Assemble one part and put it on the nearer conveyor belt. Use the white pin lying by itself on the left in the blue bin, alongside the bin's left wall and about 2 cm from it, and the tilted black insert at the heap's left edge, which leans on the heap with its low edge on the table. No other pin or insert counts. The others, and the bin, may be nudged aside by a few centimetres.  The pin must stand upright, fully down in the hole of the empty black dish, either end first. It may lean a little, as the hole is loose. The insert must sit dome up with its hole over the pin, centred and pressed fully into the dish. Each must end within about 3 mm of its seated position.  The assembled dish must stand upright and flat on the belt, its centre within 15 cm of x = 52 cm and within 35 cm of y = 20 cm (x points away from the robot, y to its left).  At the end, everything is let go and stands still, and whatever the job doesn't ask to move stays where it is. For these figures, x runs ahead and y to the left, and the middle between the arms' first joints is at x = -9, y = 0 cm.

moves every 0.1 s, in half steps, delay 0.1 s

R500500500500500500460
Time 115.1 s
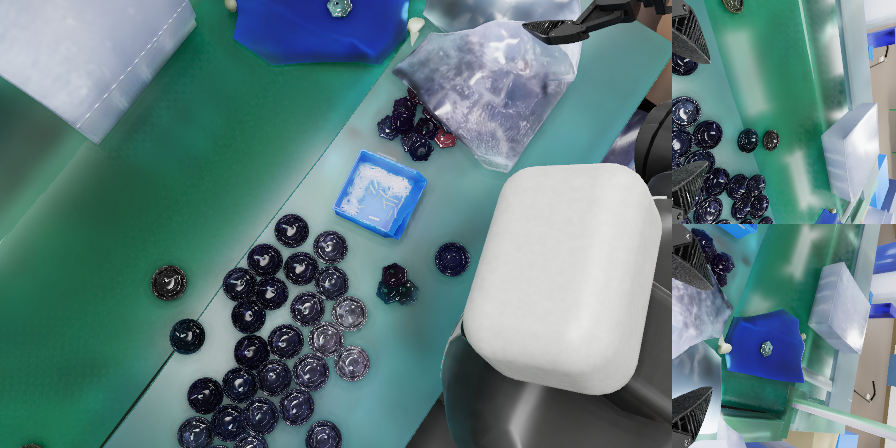C581 R567720372420556521523496597093e636706279 L441727191459559570585497552093e548706154

R500500500500500500460
R500500500500500500460
R500500500500500500460
R500500500500500500463
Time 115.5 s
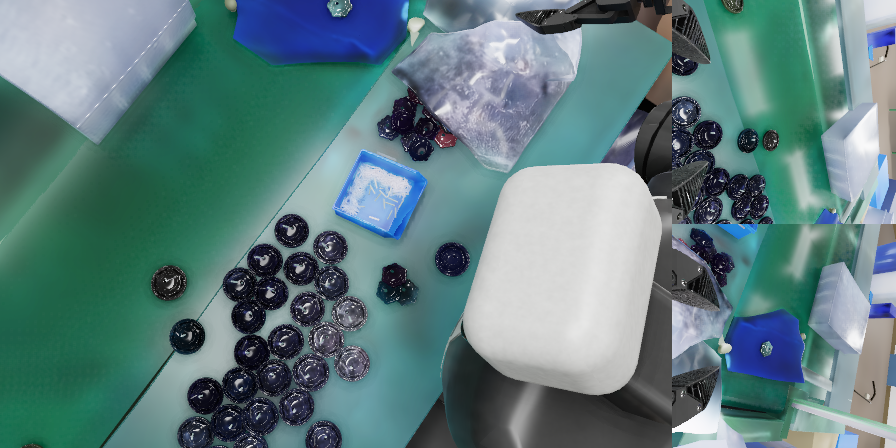C581 R567720372420556521523496597052e636706279 L441727191459559570585497552093e548706154

R500500500500500500473
R500500500500500500485
R500500500500500500494
hold
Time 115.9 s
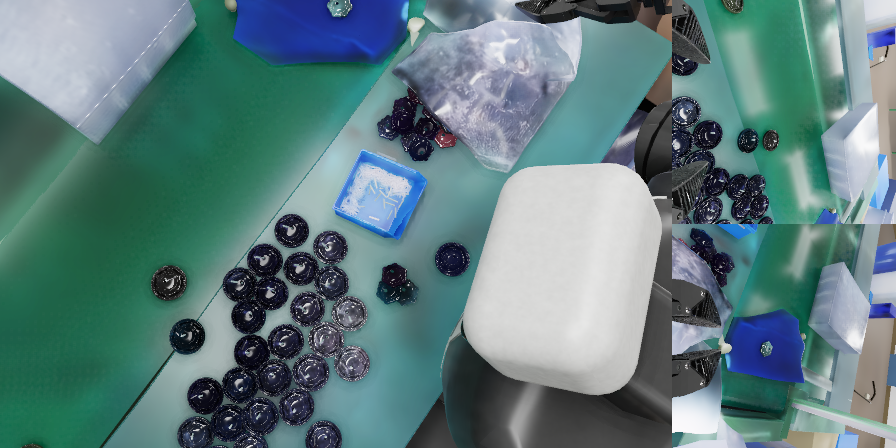C581 R567720372420556521523496597021e636706279 L441727191459559570585497552093e548706154

hold
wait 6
R498502504503498497500e503498503
R492506512514492489500e507496512
R482512522525486477500e518490524
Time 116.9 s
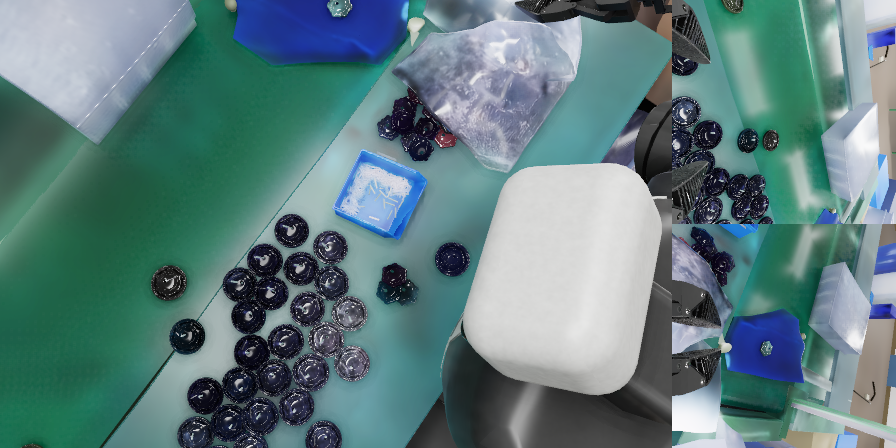C581 R566721372421557522522493597020e636706280 L441727191459559570585497552093e548706154

R468518527536476468500e525484536
R452520524546466462500e530478545
R439526514554456458500e531474550
R426532499557446456500e532468557
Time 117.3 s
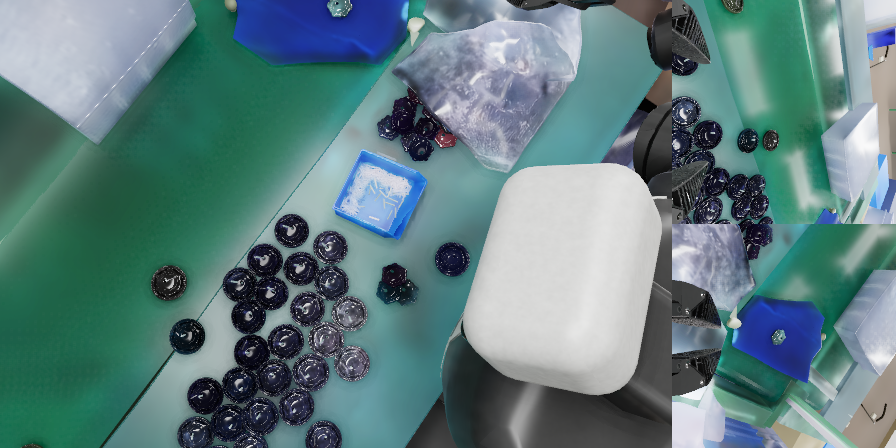C581 R560723379432568527498461592020e641702288 L441727191459559570585497552093e548706154

R416538476558438454500e530464561
R412548451557430456500e527462561
R417560421552424459500e523460559
R428572401545422463500e520460556
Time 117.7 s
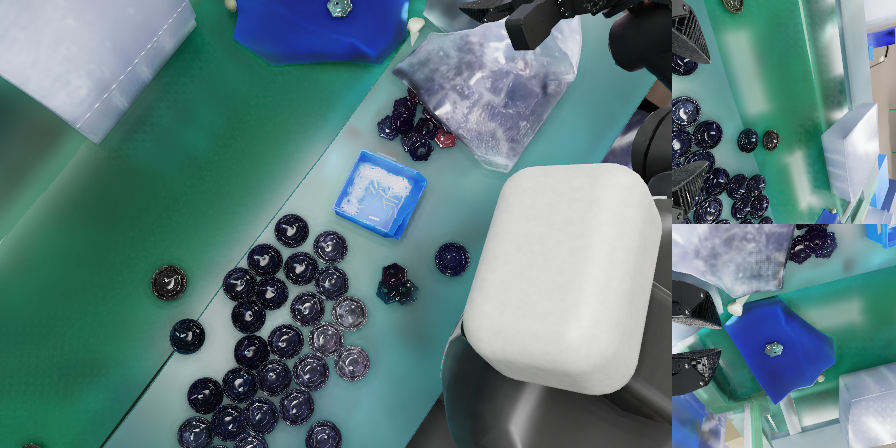C581 R543730374442575530447436556020e646695299 L441727191459559570585497552093e548706154

R449582389536424465500e515462553
R472582388529430469500e511466545
R491574398522440474500e509470536
R502558421515454480500e506476526
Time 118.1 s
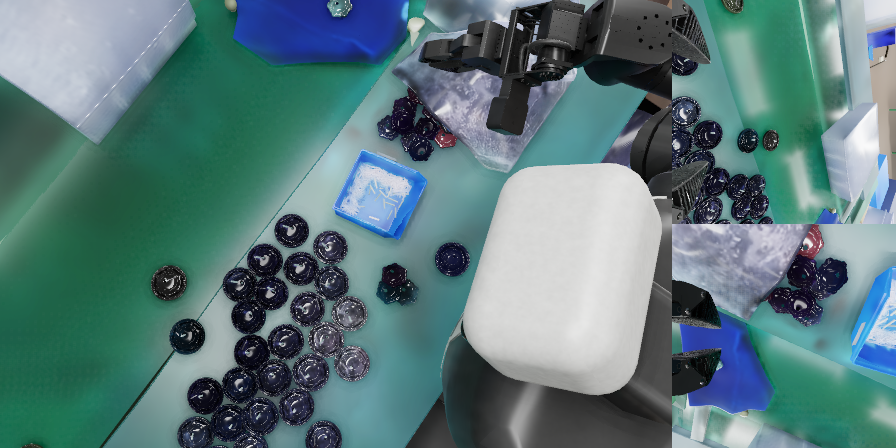C581 R534745353446581522417444502020e649689309 L441727191459559570585497552093e548706154

R505536449507472489500e503486516
R503516479502490496500e502492506
R503506495
hold
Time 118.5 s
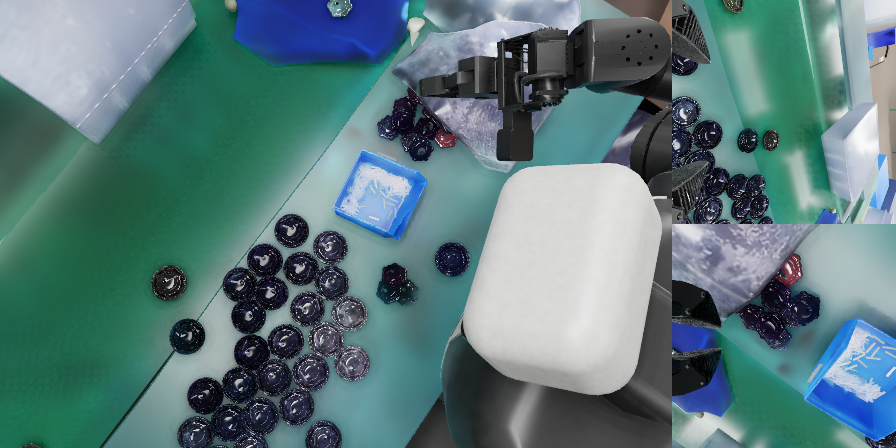C581 R534751345448584517414450486020e650686313 L441727191459559570585497552093e548706154

hold
hold
R493498498501496502500e498500504
R468490490508488506500e492504512
R434476477517474514500e482508525
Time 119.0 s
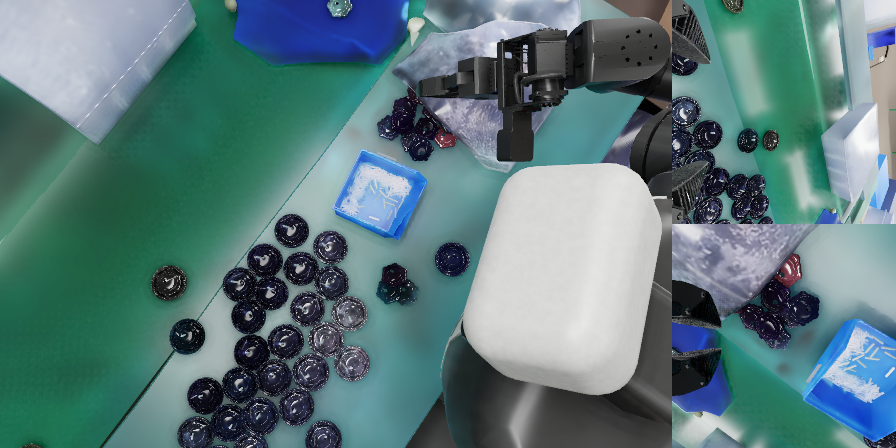C581 R532750344447583518416450482020e649686315 L441727191459559570585497552093e548706154

R405460454522460521500e471510537
R390450436526448525500e463510549
R386444415533438527500e456506557
R396446399537432526500e450500562
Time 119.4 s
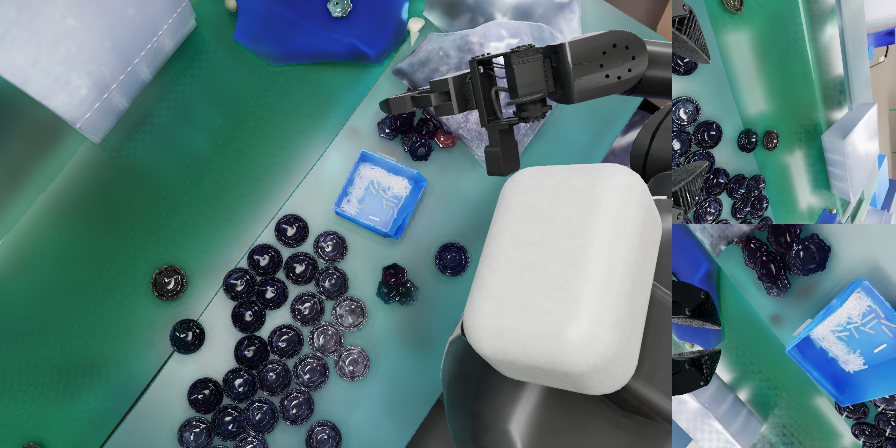C581 R514743335431572512433444451020e643687321 L441727191459559570585497552093e548706154

R416454383538426523500e448494566
R442470379539422519500e448484566
R472490385541420515500e451476564
R501512401542422507500e454468561
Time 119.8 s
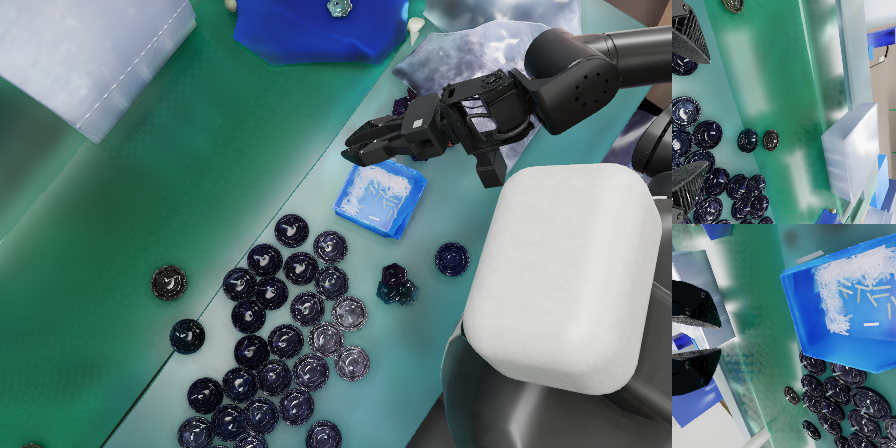C581 R499736309420558486487460409020e633684335 L441727191459559570585497552093e548706154

R528532425541428500500e459462557
R544544453540436492500e466456549
R559554480538444487500e473456543
R562550503535452486500e481456534
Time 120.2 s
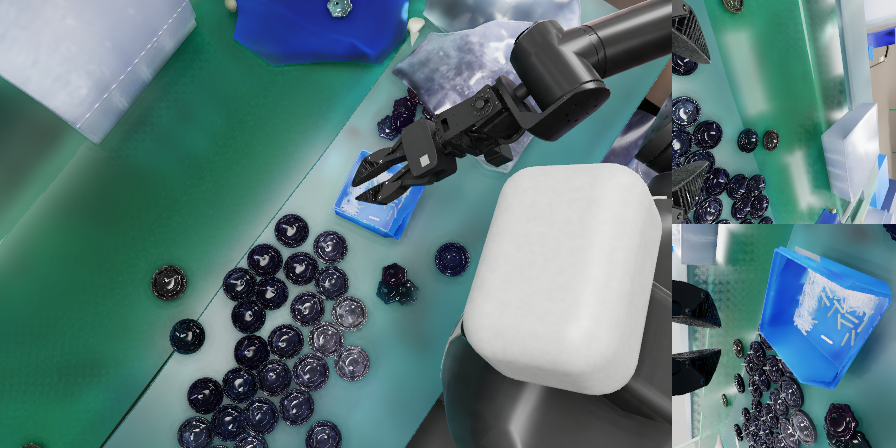C581 R508745298434568469531486406020e626677345 L441727191459559570585497552093e548706154

R562546521530462486500e490458526
R554536528524472485500e493466519
R541526528518480488500e496474514
R522514518511488494500e498484507
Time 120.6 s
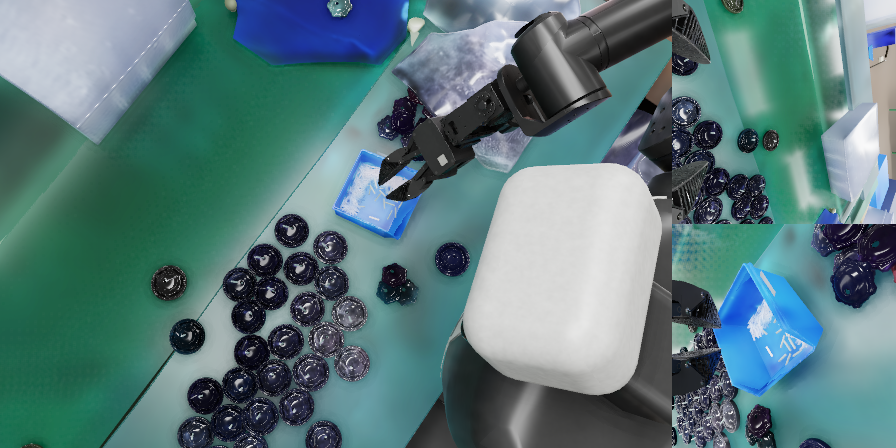C581 R518752302447579469548498413020e624671349 L441727191459559570585497552093e548706154

R509506508504496499500e500492503
hold
hold
hold
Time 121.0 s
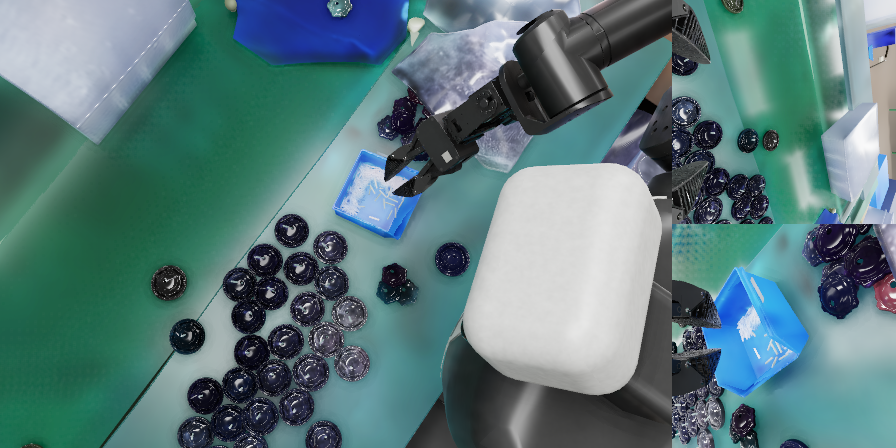C581 R520753304449581470551500414020e623670350 L441727191459559570585497552093e548706154

hold
R489524493e489524496
R468576474500502500500e465574482
R457620445e442610468
R471606436497498497500e448590468
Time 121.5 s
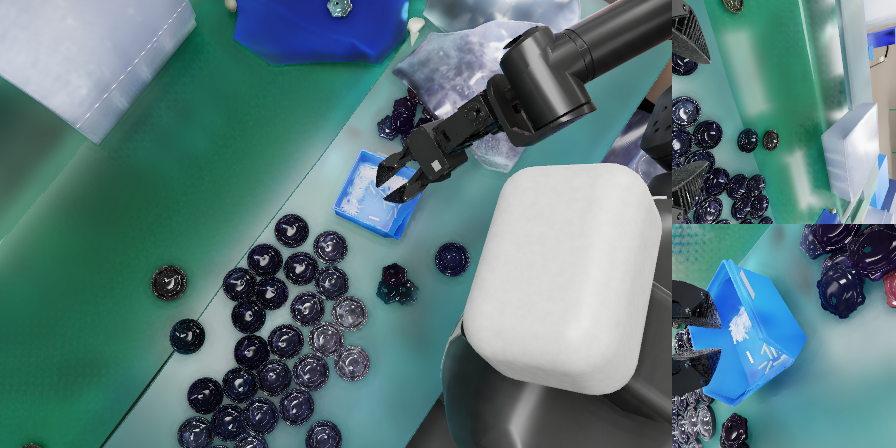C581 R515763301448581471551501414020e621676348 L441727191459559570585497552093e548706154

R490552459e473542483
R494512492
R497500503
hold
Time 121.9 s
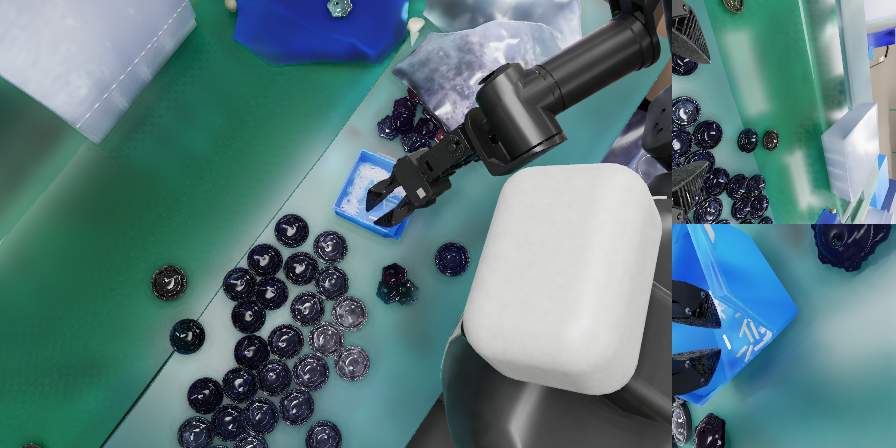C581 R513773294450581469552500414020e615686345 L441727191459559570585497552093e548706154

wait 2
R498504501
R499510498
R499512498
R500510497
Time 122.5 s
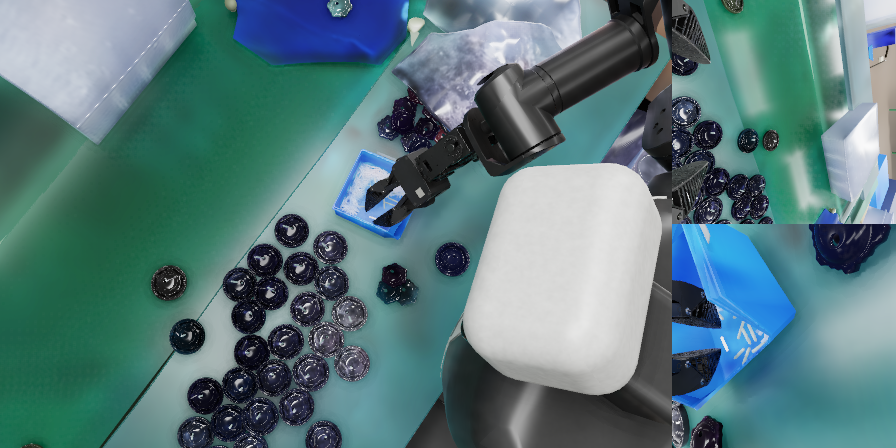C581 R513774294450581470552500414020e615687344 L441727191459559570585497552093e548706154

R503506500500510497493
R506504501502520496493
R510502502502524496495
R508500504502518496500
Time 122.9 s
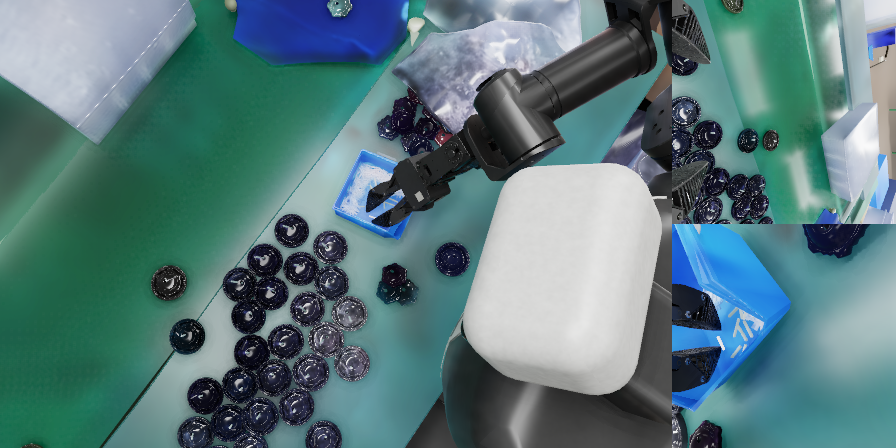C581 R513775295448582476541500409014e615689342 L441727191459559570585497552093e548706154

R510502502501518494500
R507500502501524494500
R508500501501526494500
R508500501501530494494
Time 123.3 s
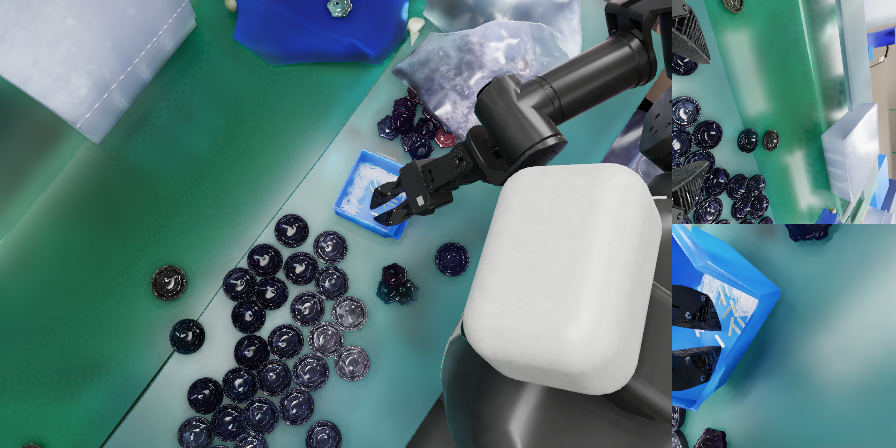C581 R514775296448584484529500404014e616692339 L441727191459559570585497552093e548706154

R507500502502534493494
R506500498501524494495
R504500499498526494500
R508502506499536493500
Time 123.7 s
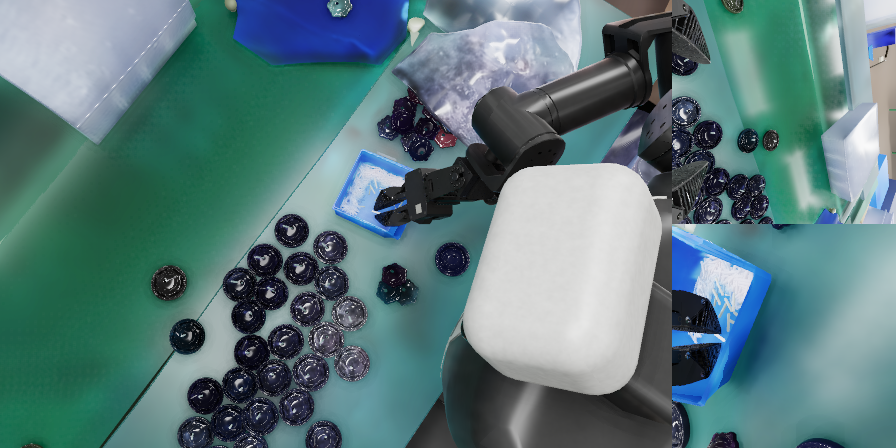C581 R515775296449586496509500400007e617698333 L441727191459559570585497552093e548706154

R507502499498540491500
R506504498497540490500
R502504499498524494500
R502502499499506498500
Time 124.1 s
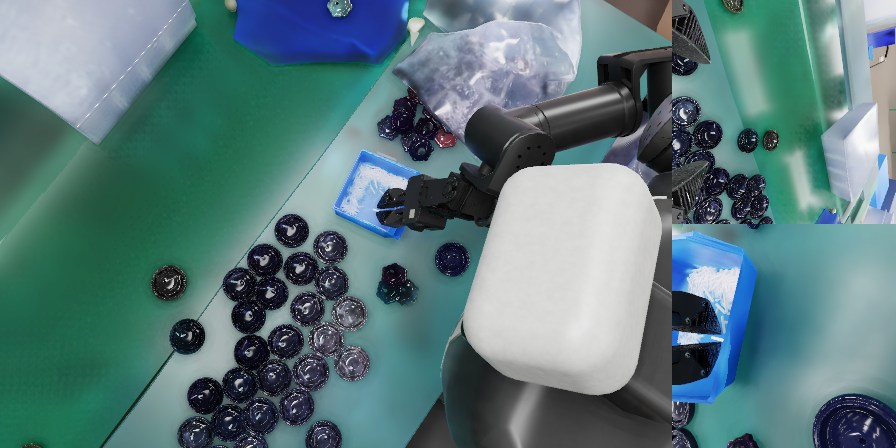C581 R516775297455589508483500401007e617705324 L441727191459559570585497552093e548706154

hold
hold
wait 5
R500502500500500500495
R500500500500500500495
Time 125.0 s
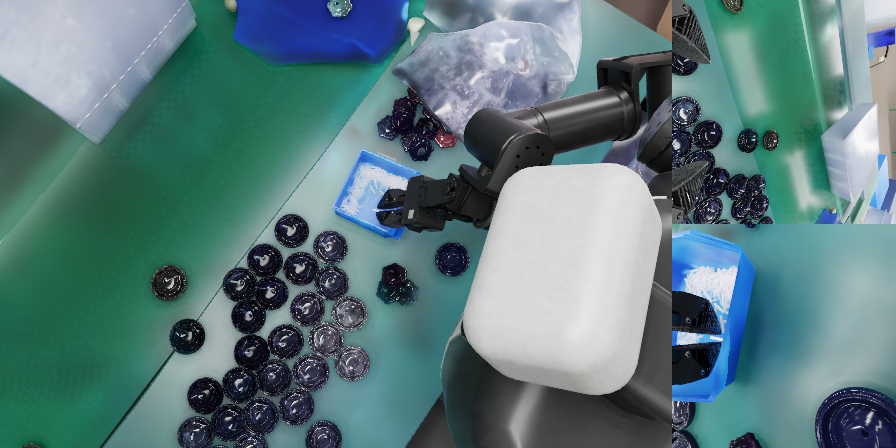C581 R517775297455589508482500402005e617705323 L441727191459559570585497552093e548706154

R500500497
hold
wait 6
R503498500497504500499e504500499
R506492501490510500499e515498493
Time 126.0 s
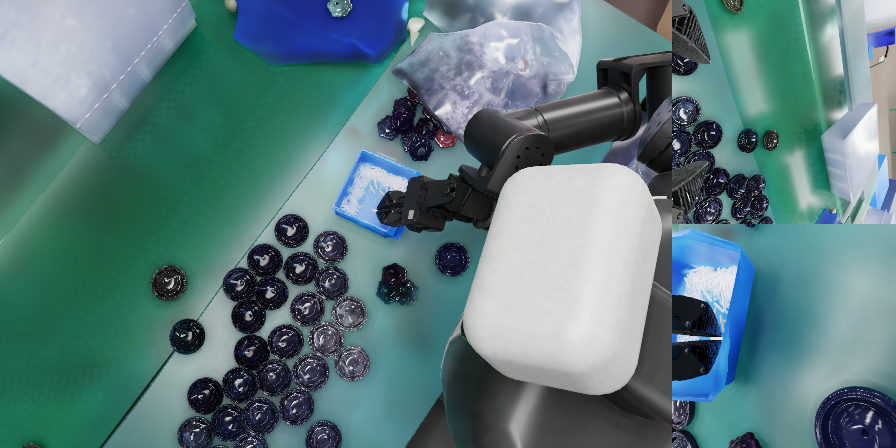C581 R517775297455589508482500402001e617705323 L441727191459559570585497552093e548706154

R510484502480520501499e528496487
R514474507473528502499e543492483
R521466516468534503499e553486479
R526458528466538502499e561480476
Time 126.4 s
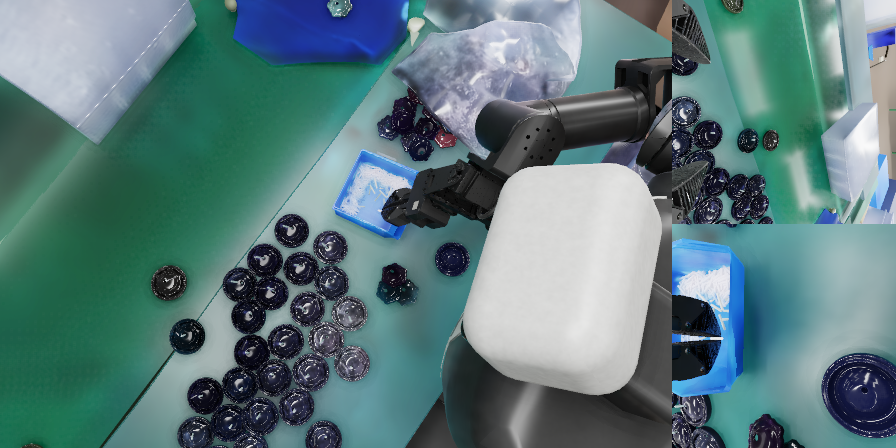C581 R520770297455590499465481408001e625704320 L441727191459559570585497552093e548706154

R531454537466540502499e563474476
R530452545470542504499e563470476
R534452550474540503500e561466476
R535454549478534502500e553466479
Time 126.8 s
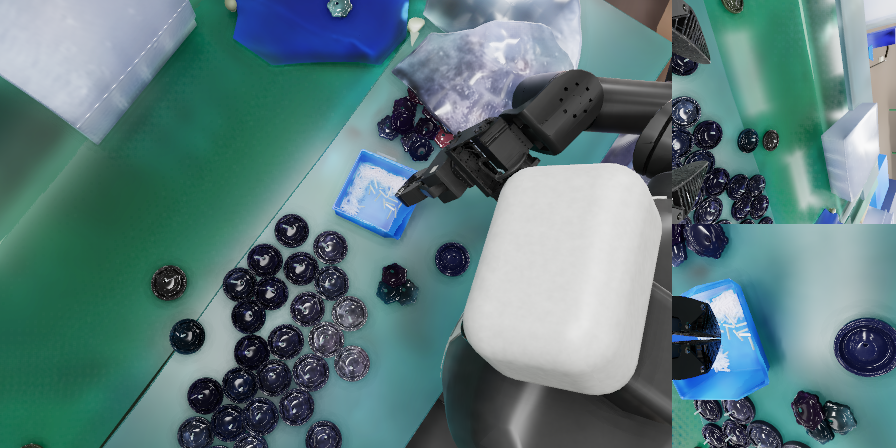C581 R525762302453588491444462426000e635699316 L441727191459559570585497552093e548706154

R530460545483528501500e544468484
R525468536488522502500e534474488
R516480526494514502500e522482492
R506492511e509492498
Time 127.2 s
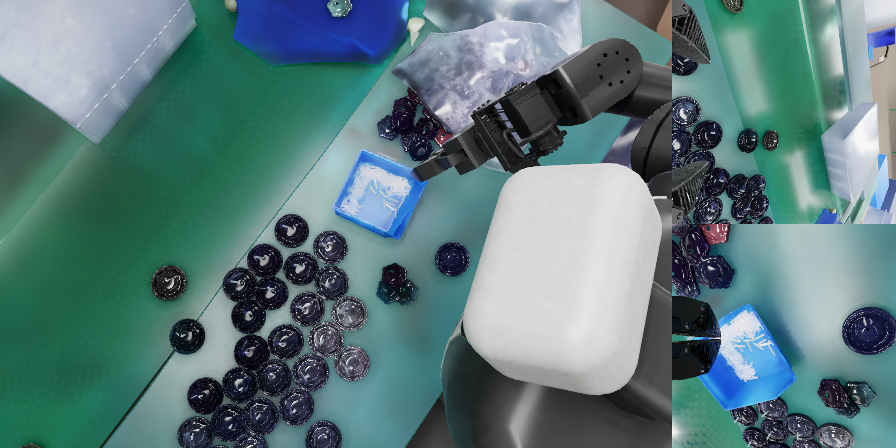C581 R530755310450586490433454442000e643694312 L441727191459559570585497552093e548706154

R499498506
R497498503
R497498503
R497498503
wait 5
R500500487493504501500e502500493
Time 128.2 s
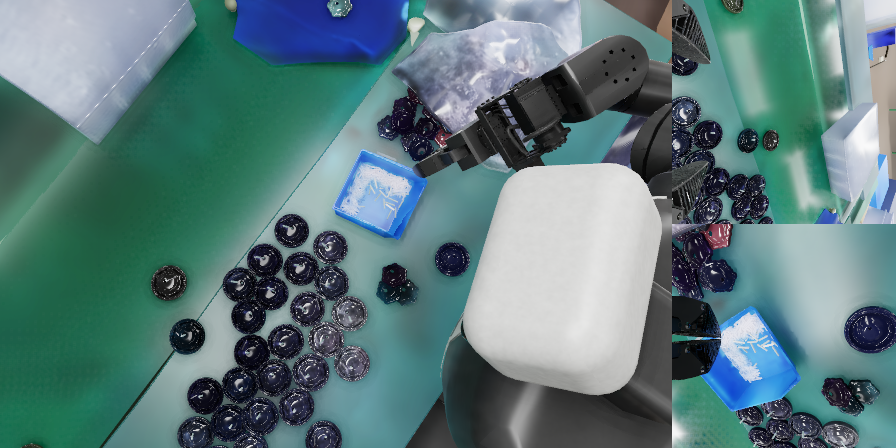C581 R531754311449586490432453443000e644693311 L441727191459559570585497552093e548706154

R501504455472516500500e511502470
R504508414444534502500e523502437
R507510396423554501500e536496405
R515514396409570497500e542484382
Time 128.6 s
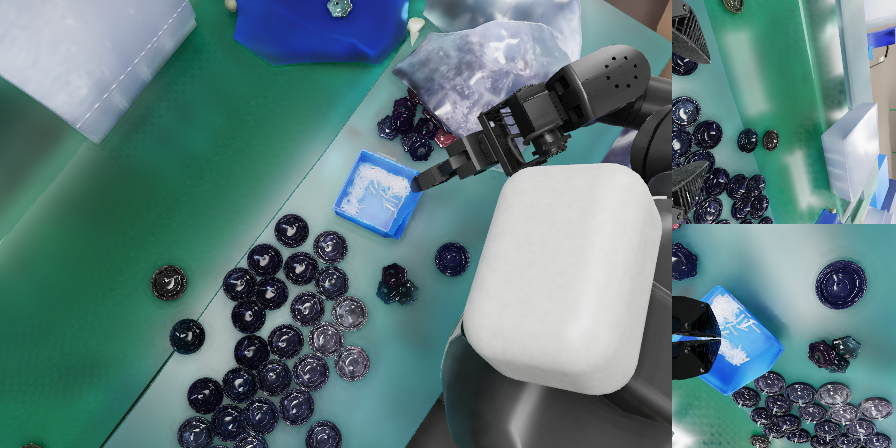C581 R529753300444580477426439471000e647693303 L441727191459559570585497552093e548706154

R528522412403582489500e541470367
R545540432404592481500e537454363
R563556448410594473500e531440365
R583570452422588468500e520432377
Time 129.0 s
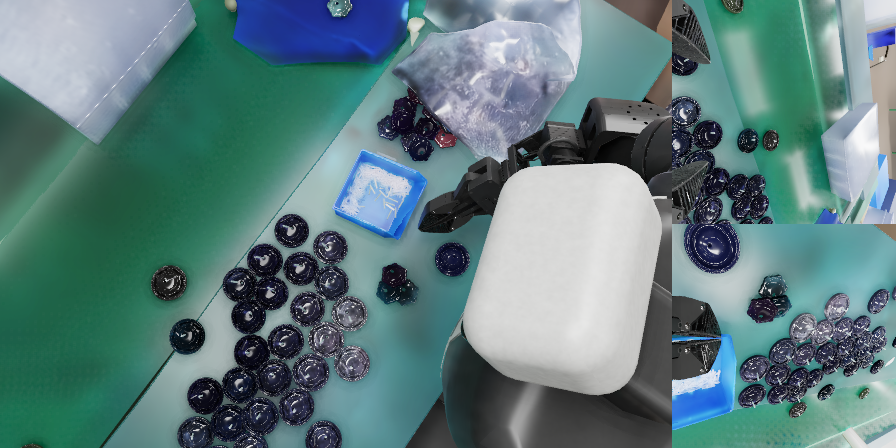C581 R535759284429563468436460565000e654686276 L441727191459559570585497552093e548706154

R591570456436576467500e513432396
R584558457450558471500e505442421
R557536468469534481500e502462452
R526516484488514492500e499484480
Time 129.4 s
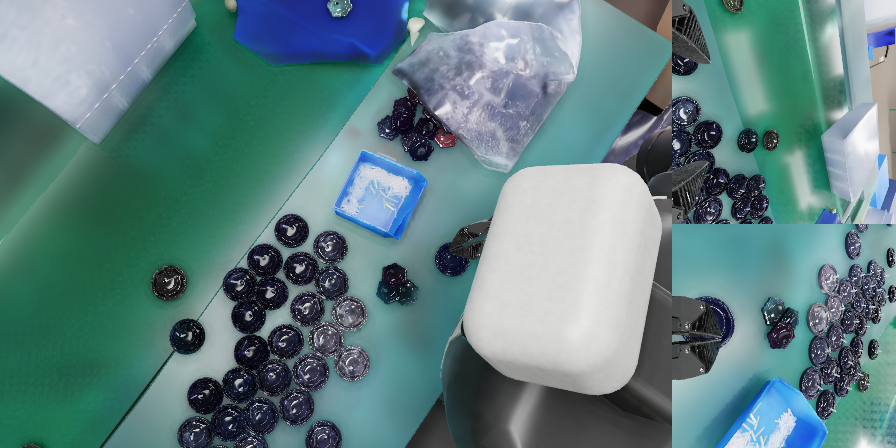C581 R550771277429566476466499594000e656676260 L441727191459559570585497552093e548706154

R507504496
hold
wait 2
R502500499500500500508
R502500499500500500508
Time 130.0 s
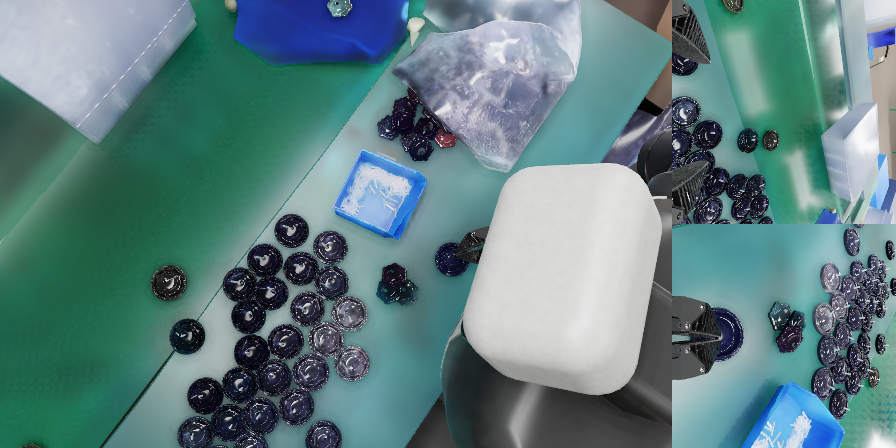C581 R551771277430567476468500595000e656675258 L441727191459559570585497552093e548706154

R502500499500500500507
R500500500500500500505
hold
hold
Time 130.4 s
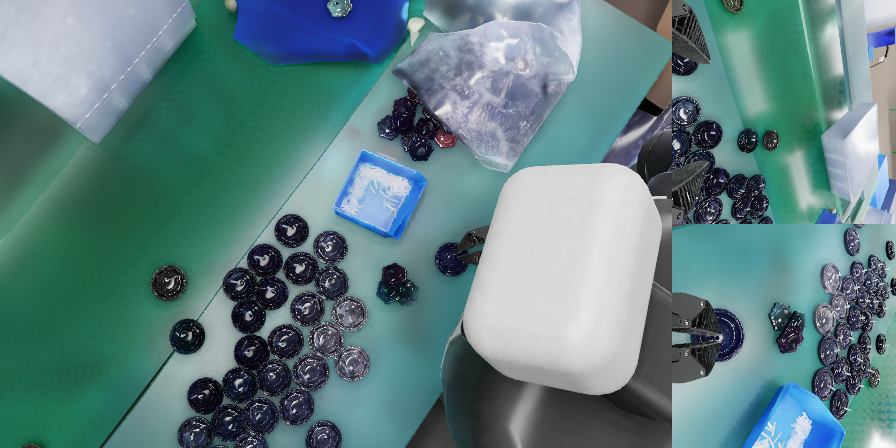C581 R551771277430567476468500595005e656675258 L441727191459559570585497552093e548706154

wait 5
R489494499503494503500e498508504
R461478496507480512500e492528512
R428456492516460523500e482554528
R410442489528440531500e470576543
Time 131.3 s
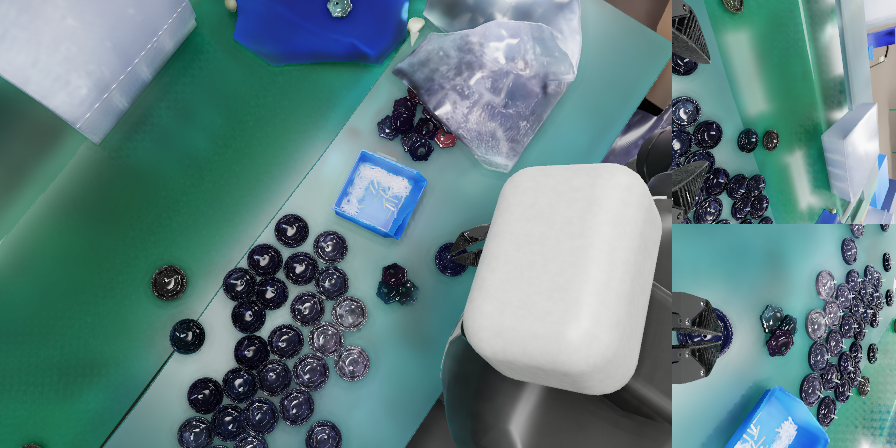C581 R545767275429563469454492589006e654681262 L441727191459559570585497552093e548706154

R412442487538426533500e459590557
R425454494550418529500e447596567
R445474512560416523500e436592576
R461490540570420515500e428584583
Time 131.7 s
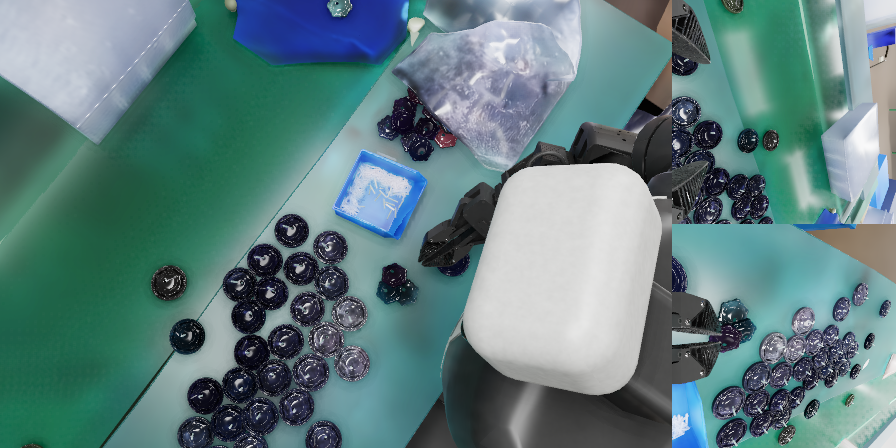C581 R531758273441564451420457541006e645697273 L441727191459559570585497552093e548706154

R475508573575428506500e425572585
R480512595575440500500e427558581
R483508605568454498500e434542570
R486500592553468498500e448528556
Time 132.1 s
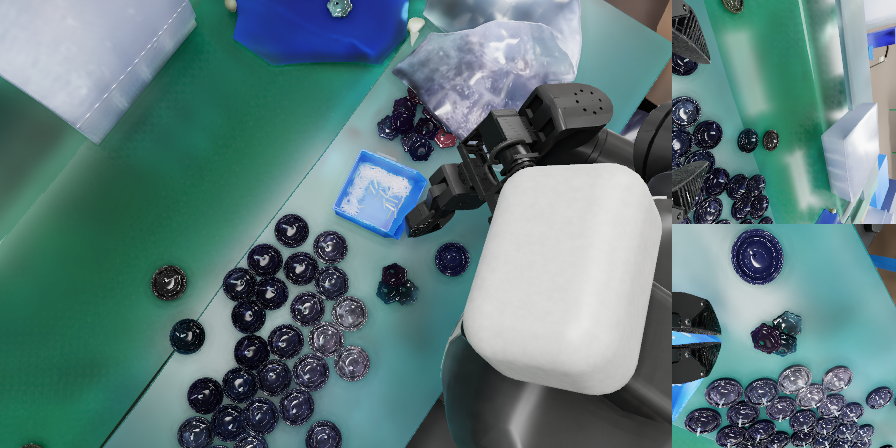C581 R529761289461586468415453478006e632708287 L441727191459559570585497552093e548706154

R488498564532482497500e465516537
R495498528514492499500e484508518
R498500507
hold
